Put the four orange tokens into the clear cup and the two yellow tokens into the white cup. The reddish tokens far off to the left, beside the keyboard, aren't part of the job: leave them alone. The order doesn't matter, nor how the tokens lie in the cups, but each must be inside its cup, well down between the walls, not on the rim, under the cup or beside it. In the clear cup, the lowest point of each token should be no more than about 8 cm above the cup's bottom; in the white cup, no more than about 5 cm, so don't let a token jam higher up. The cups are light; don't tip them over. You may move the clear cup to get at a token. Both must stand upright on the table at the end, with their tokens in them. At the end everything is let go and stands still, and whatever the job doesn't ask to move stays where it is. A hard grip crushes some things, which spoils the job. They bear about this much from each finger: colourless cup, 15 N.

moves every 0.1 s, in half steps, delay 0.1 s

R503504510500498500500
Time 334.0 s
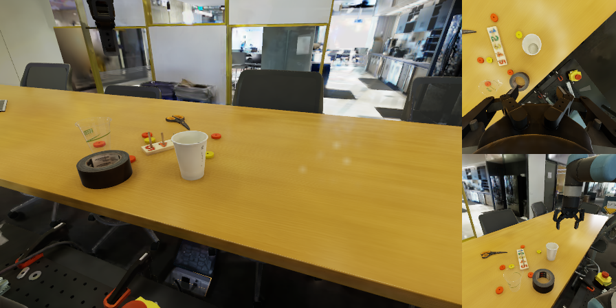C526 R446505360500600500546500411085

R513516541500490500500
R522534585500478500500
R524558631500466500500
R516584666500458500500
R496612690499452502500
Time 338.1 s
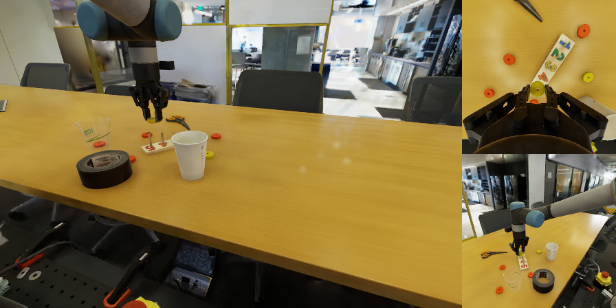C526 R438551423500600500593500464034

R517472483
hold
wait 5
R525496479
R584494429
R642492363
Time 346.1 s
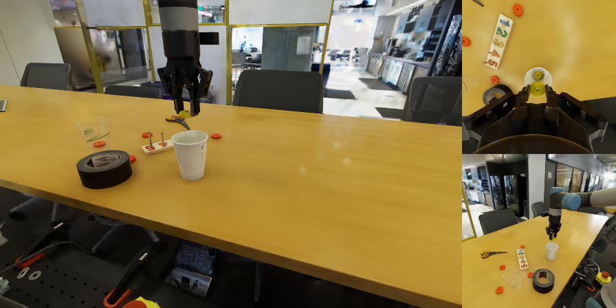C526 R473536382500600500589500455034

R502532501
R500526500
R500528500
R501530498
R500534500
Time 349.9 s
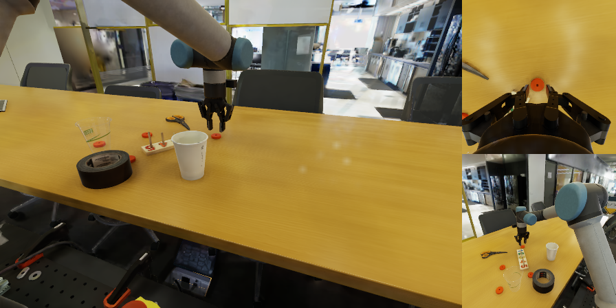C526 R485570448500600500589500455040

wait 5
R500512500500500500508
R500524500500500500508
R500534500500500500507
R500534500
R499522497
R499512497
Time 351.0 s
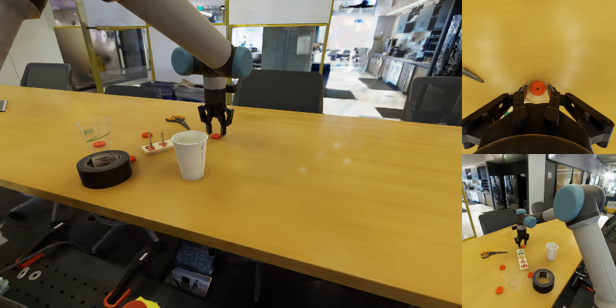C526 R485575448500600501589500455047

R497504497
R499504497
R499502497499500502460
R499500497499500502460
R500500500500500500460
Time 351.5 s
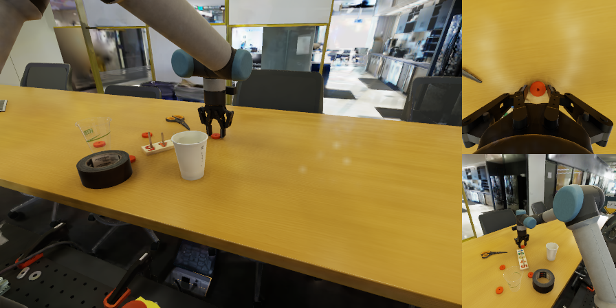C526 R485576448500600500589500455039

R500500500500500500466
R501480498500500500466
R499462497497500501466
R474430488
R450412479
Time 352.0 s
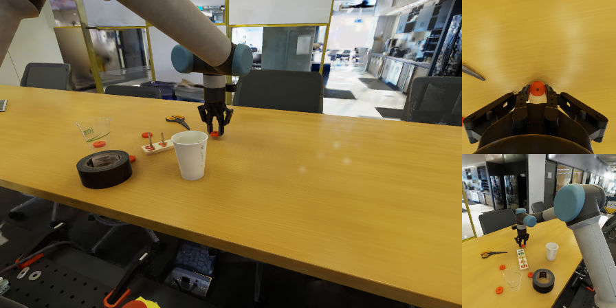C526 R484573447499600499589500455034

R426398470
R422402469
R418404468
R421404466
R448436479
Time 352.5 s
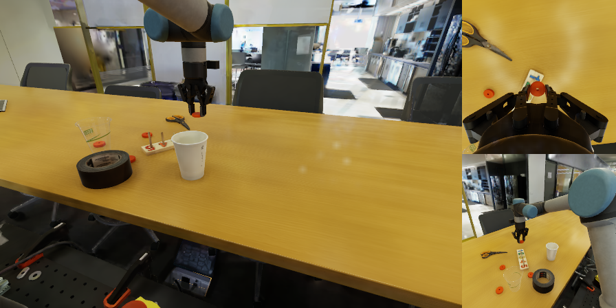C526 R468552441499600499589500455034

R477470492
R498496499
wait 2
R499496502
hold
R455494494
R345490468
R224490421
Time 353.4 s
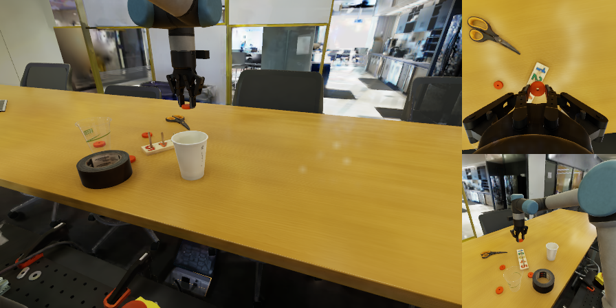C526 R458546438500600499589500455034

R288492434
R284498403
R296504384
R325504397
R408504438
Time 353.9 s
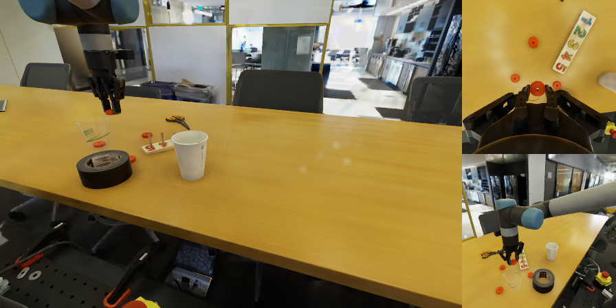C526 R405546416500600499589500455034

R470504478
R477502483
hold
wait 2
R499512502
R499524502
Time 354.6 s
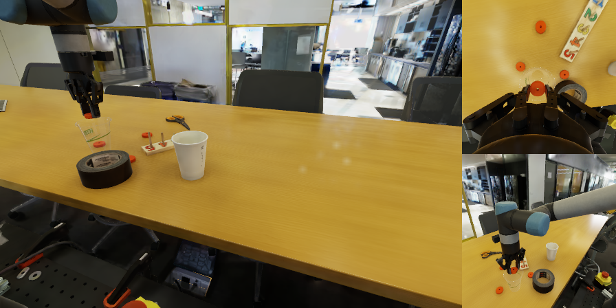C526 R397546411500600499589500455034

R500534500
R498534499
R498536499
R498530499
R500520500
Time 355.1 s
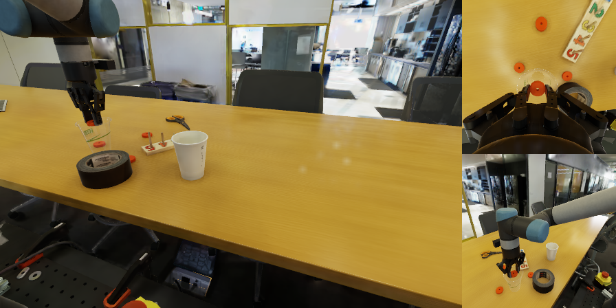C526 R397552411500600500589500455034

R500510500
R500508500500500500514
R499506497500500500506
R499472497500500500506
R499436497
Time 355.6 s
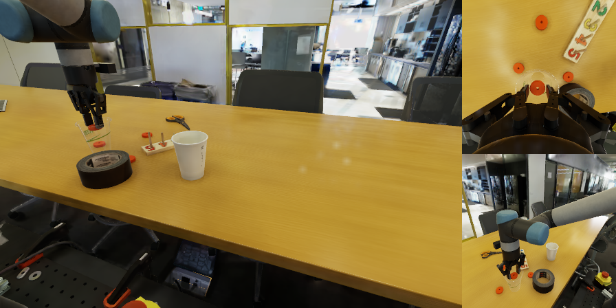C526 R397554411500600500589500455040

R519418535500500500507
R540426570500500500507
R535458560500500500506
R516484525
hold
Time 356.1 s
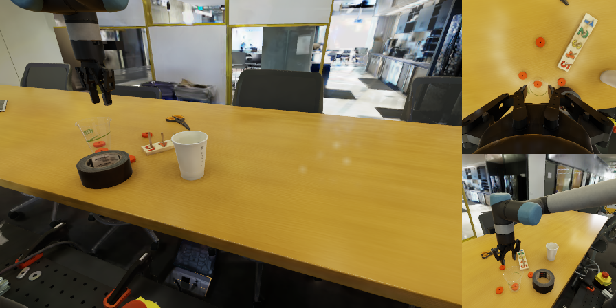C526 R402540420500600500589500455047

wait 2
R509516521
R534554568
R565606624
R587648652
R588656637
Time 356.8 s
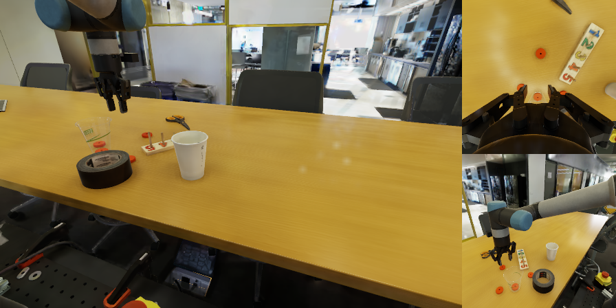C526 R409552434500600500589500455047

R566620593
R532558542
R509516510
hold
hold
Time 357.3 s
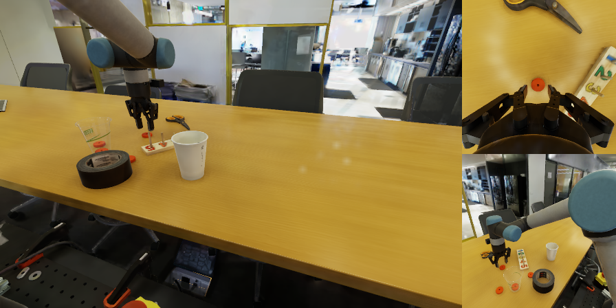C526 R420570449500600500589500455047

hold
R502512501
R500524500
R500534500
R501534498
R501524498
R501512498
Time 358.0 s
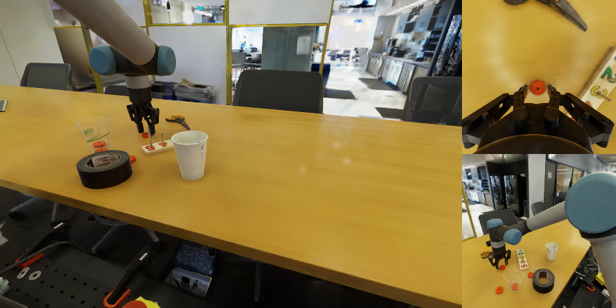C526 R420575450500600500589500455047

R500506500
R501506498
R501504498500500500460
R500502500500500500460
R500500500500500500460
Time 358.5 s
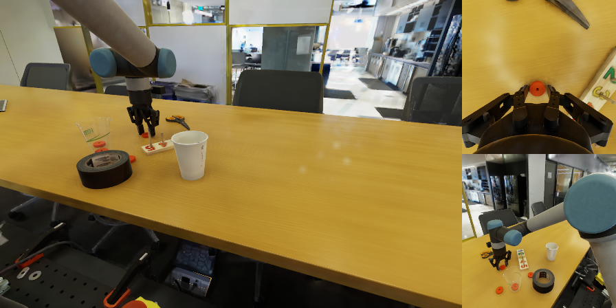C526 R420576449500600500589500455039

R500500500500500500466
R498480499500500500466
R498460499500500500466
R496426494
R492404488
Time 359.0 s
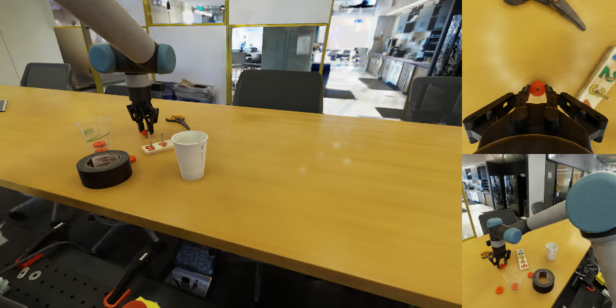C526 R420572449500600499589500455034

R476404461
R461420439
R452434423
R450436422
R451436420
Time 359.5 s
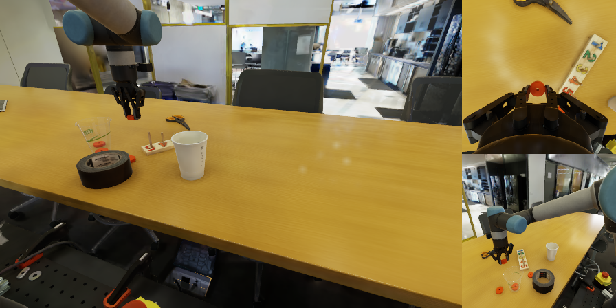C526 R413555438500600500589500455034

R449436419
R451438420
R449440419
R451438418
R450438417
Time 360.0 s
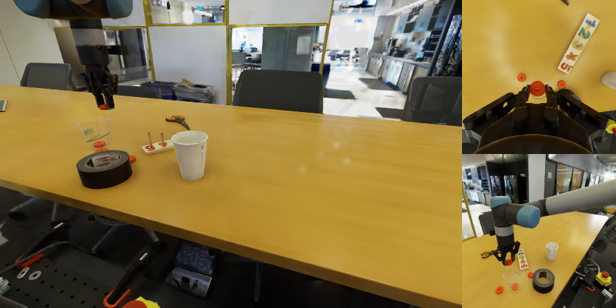C526 R402541419500600500589500455034

R468460448
R485482477
hold
hold
R498512499
R498524499
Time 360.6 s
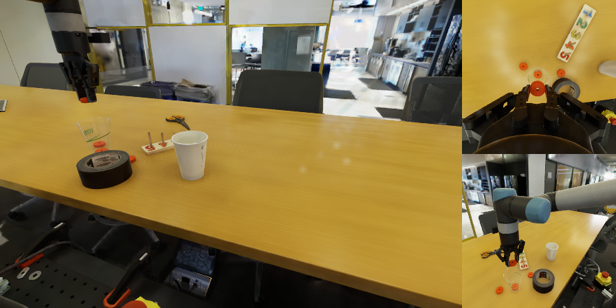C526 R397535411500600500589500455034

R500532500
R500532500
R499532502
R499532502
R500534500
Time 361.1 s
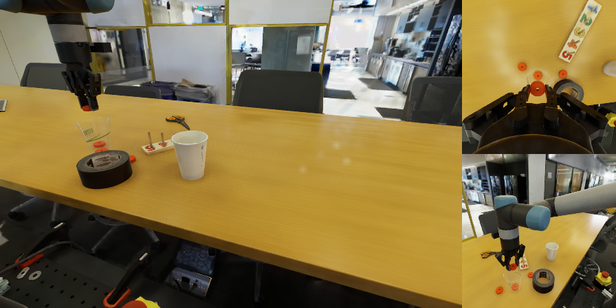C526 R397541411500600500589500455034

R500536500
R500536500
R500536500
R500536500
R500536500
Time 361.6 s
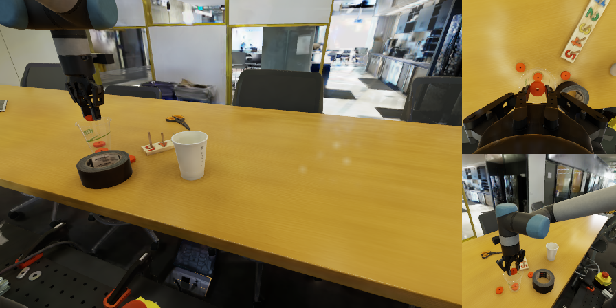C526 R397549411500600500589500455034

R500536500
R500526500
R500514500
R500506500
R501504498500500500514
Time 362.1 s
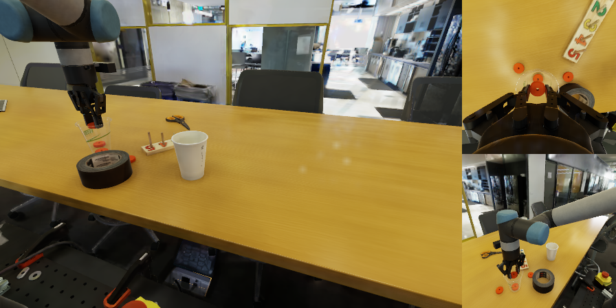C526 R397554411500600500589500455034

R500504500500500500506
R500470500500500500506
R500434500
R524424492490500505506
R550440486482500508507
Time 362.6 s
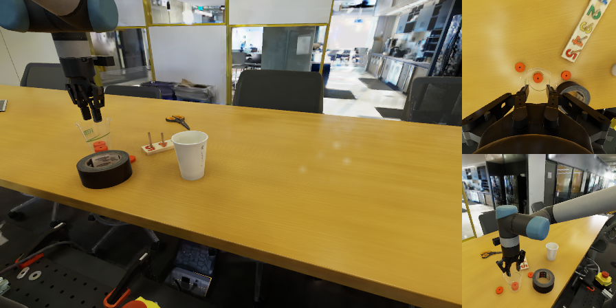C526 R398548411500600499589500455040

R566454482474500514507
R566456484474500514500
R564458483471500515500
R566458484471502515500
R565458481468502516500
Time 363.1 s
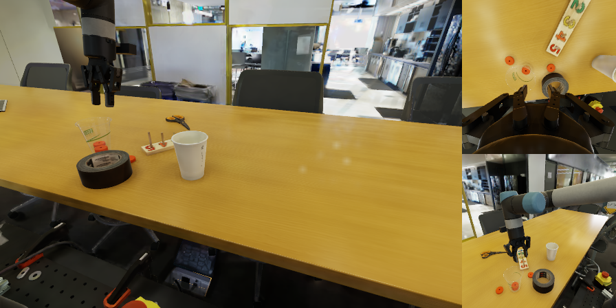C526 R411537406490597478589500455048

R566456482468500516500
R542472490481500510500
R520490499494500504500
hold
hold
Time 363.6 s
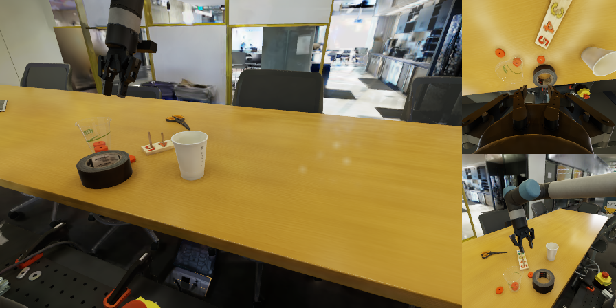C526 R421530404482591464589500455048

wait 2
R509550505496500500500
R518662509490500505500
R522758498482500508500
R515738482484500509500
R506624483490500505500
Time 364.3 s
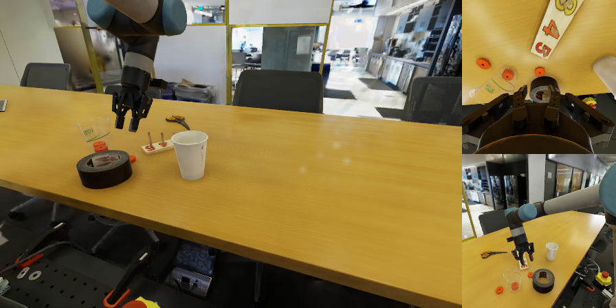C526 R424560404479588457589500455048

R502534494
hold
hold
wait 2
R498510495
R495520490
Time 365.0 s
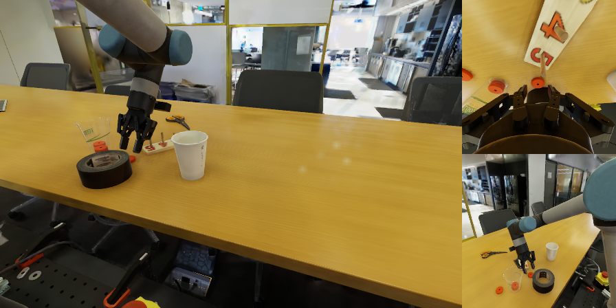C526 R424570403477586455589500455048

R493528485
R493528485
R495518490
R496508494
hold
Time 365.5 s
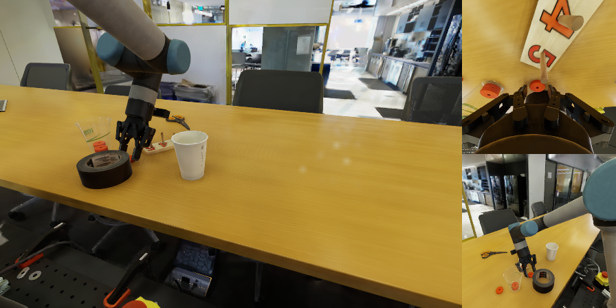C526 R423575400477586455589500455048

R498502499
R498502499500500500460
R498500499500500500460
R498500499500500500460
R498500499500500500466
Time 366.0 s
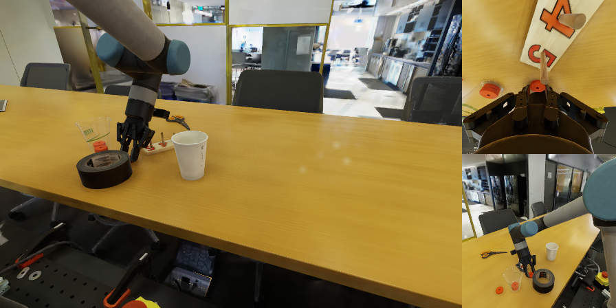C526 R423575400477586455589500455034

R505482508500500500466
R508466518500500500466
R518432537
R523410547
R520412544515500493490
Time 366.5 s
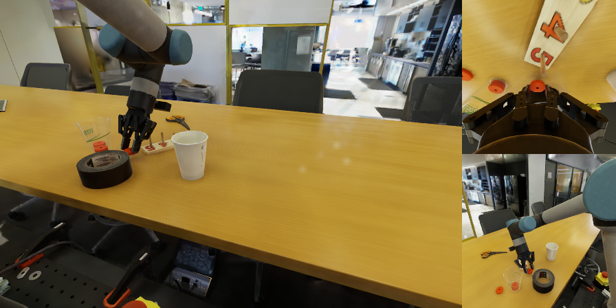C526 R425567404477586455589500455034

R513432533528500487490
R498444523537500482490
R487444519537500482490
R472448511537500482490
R468452505537500482490
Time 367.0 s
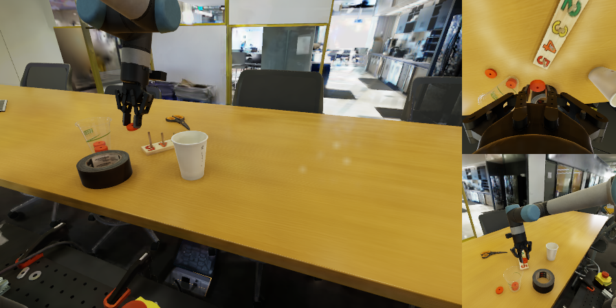C526 R425552411487596475589500455034

R463454503537500482490
R461454501537500482490
R474470501524500487490
R490488498508500495490
hold
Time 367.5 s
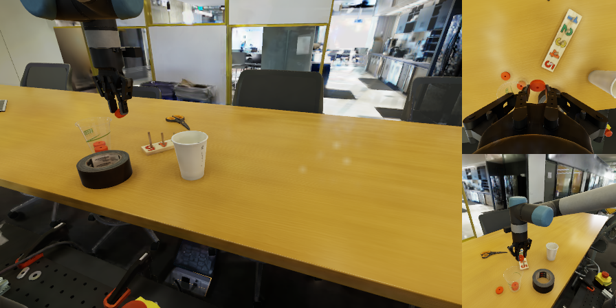C526 R418544412500600500589500455034

hold
hold
hold
R459498502500488500490
R379498500500468500490
R348498497500458500490
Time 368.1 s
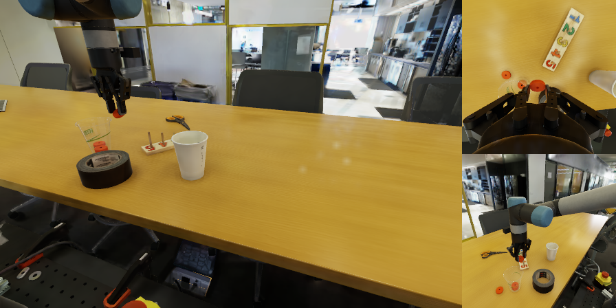C526 R413544411500600499591500459034

R401500497500474500490
R470500500500492500490
hold
hold
hold
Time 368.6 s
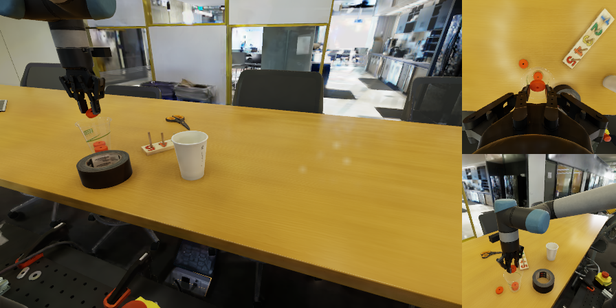C526 R397544411500600500596500472034

R500512500
R500524500
R500534500
R500534500
R501536498
R501536498
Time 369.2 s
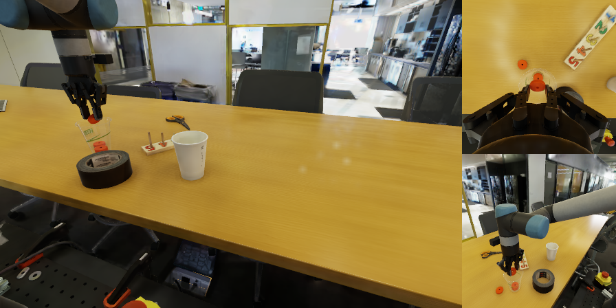C526 R397549411500600500596500473034

R499536497
R499524497
R499514497
R501506498
R501506498500500500514
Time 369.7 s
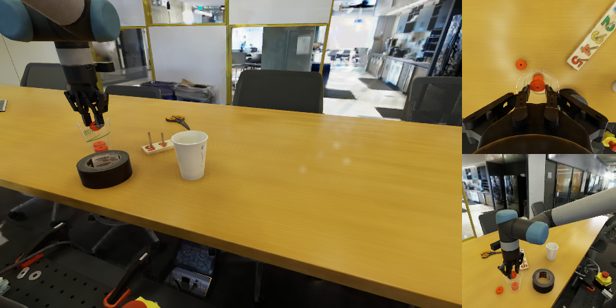C526 R397554411500600500596500473034

R501504498500500500506
R499470497500500500506
R501434498
R489422517500490500507
R478434537498482499507
